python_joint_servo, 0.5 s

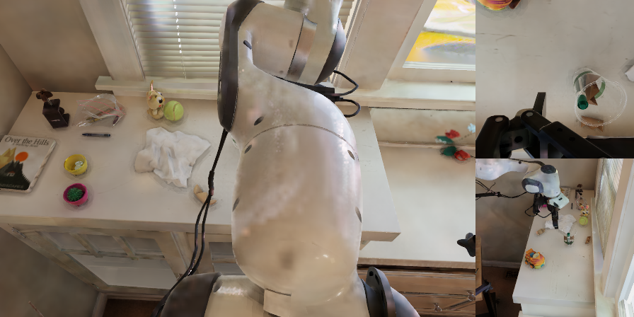R joints 0 15 -27 -87 16 106 -14, 623 -228 217, 15 11 -98, 26 96 14, 88. Camera 147 5 775, 55 -18 -82, -30 -95 0
arm.servo_j([-0.008, 0.256, -0.464, -1.520, 0.283, 1.843, -0.239])
arm.gripper.move(0.088)

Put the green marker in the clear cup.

arm.servo_j([-0.004, 0.242, -0.464, -1.534, 0.270, 1.846, -0.239])
